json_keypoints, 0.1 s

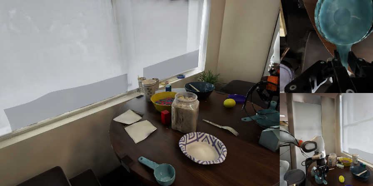R 323 -165 66, 1 -23 -97, 100 7 -1, 20. Camera 299 608 420, 68 -62 -39, -69 -71 -9
{"arm": {"points": [322.0, -138.1, 183.3, 302.9, -166.4, 66.5, 343.2, -163.7, 66.3]}}

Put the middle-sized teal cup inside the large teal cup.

{"arm": {"points": [323.2, -135.8, 184.3, 314.4, -163.4, 67.4, 334.3, -162.1, 67.3]}}
